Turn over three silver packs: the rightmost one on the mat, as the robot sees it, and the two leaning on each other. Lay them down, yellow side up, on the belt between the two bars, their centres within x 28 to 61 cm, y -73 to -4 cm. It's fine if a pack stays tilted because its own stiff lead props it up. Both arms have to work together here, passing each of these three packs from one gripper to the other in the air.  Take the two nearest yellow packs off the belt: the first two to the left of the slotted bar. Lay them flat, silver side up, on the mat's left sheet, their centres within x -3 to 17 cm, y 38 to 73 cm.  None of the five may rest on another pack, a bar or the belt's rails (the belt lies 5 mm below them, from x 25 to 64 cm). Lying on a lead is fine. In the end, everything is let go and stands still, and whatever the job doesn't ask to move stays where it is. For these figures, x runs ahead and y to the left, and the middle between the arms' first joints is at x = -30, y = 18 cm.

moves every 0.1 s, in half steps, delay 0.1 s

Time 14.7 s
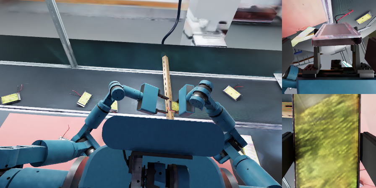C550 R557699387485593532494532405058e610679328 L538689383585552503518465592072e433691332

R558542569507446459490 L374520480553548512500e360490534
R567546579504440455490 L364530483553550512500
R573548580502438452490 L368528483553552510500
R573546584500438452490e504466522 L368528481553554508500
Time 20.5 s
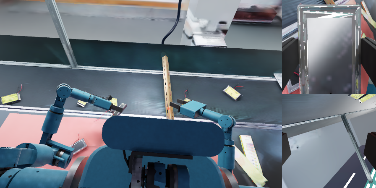C550 R553701398426527561434451442072e591709285 L479701386584554503545432442058e398699323

R472482478456498576500 L620464548472462472490
R472478478454492576500 L620466548470464472490e617506482
R474478480454488574500e505504492 L618468548470466472490
R472480482455484568500e520504494 L614466547471470470490
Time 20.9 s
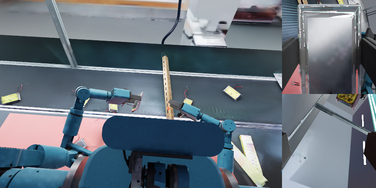C550 R546696393416499554480408468072e590710281 L505693398590538518542413473058e422701320

R474484480455478564500 L610468543471474468490e575490488
R483486487468482545500 L581476529478482476490e534494497
R490494495480488526500 L549488516487490487490
R494498497491494513500e520502498 L523496506494496495490
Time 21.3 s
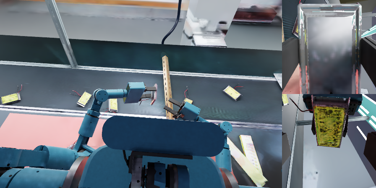C550 R541693390414479546522402496072e591710282 L525688406593525528527404496058e436700318

Re522504494 L504498502e492502503
R500504498 L500500500e486502503
hold
hold
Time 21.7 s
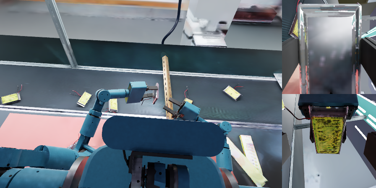C550 R541692390414476545525403498072e593710282 L526688407592524529526403498058e437699318

hold
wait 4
R490498505
R483496509500502502500
R463490519500502504500
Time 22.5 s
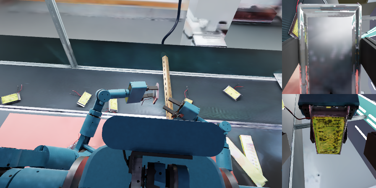C550 R540692390414476545526403498072e593710282 L527688407592524529526403498058e437699318

R446486529499502506500e495494514
R446482529e507494517
R452490524
R467490517
